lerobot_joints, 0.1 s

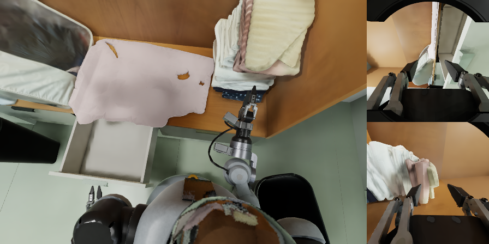R joints -85 80 6 134 -102 -28 -9, 452 -151 672, 97 -9 21, -21 2 98, 67. L joints 130 -70 -37 -76 62 -7 -79, 32 456 344, 97 23 1, 1 0 -100, 70. Camera 111 51 1280, 30 4 -95, 13 -99 0
{"right_j1.pos": -85.0, "right_j2.pos": 79.7, "right_j3.pos": 6.5, "right_j4.pos": 133.9, "right_j5.pos": -102.2, "right_j6.pos": -28.2, "right_j7.pos": -9.4, "right_grip.pos": 68, "left_j1.pos": 130.0, "left_j2.pos": -70.3, "left_j3.pos": -37.0, "left_j4.pos": -76.5, "left_j5.pos": 62.3, "left_j6.pos": -7.1, "left_j7.pos": -79.5, "left_grip.pos": 71}

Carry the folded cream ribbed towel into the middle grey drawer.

{"right_j1.pos": -85.0, "right_j2.pos": 79.7, "right_j3.pos": 6.5, "right_j4.pos": 133.9, "right_j5.pos": -102.2, "right_j6.pos": -28.2, "right_j7.pos": -9.4, "right_grip.pos": 67, "left_j1.pos": 132.1, "left_j2.pos": -69.4, "left_j3.pos": -38.1, "left_j4.pos": -82.9, "left_j5.pos": 65.9, "left_j6.pos": -6.9, "left_j7.pos": -77.2, "left_grip.pos": 79}
